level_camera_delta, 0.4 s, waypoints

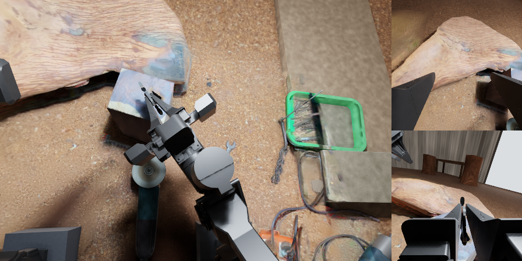R -39 432 181, -59 2 81, 79 -18 58, 6. L -319 381 205, -2 67 74, 100 -1 4, 86. Camera 750, 10 96 27, 99 -11 0

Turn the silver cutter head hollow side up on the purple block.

R475519484567480422494 L500500500500500500500
